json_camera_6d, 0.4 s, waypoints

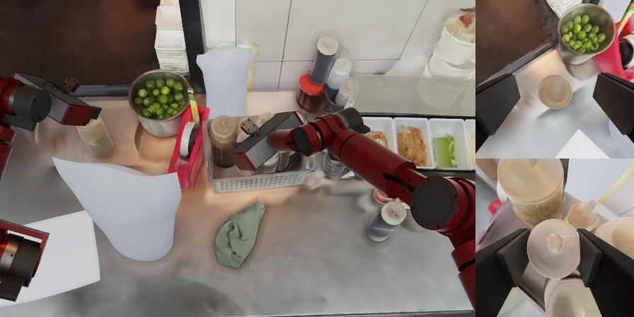R 22 -40 1160, -37 -3 93, 74 -61 28, 42. L -358 -124 1132, 26 -2 96, 85 48 -22, 78. Camera 1197, 0 -42 -91
{"right": {"position": [0.022, -0.040, 1.160], "rotation": [-0.561, -0.789, -0.248, 0.738, -0.613, 0.280], "gripper": 0.042}, "left": {"position": [-0.358, -0.124, 1.132], "rotation": [0.462, -0.875, -0.145, 0.847, 0.484, -0.221], "gripper": 0.078}}

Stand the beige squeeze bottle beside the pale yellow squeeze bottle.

{"right": {"position": [0.017, -0.099, 1.011], "rotation": [-0.538, -0.809, -0.238, 0.758, -0.588, 0.283], "gripper": 0.000}, "left": {"position": [-0.358, -0.124, 1.132], "rotation": [0.462, -0.875, -0.143, 0.847, 0.483, -0.220], "gripper": 0.078}}
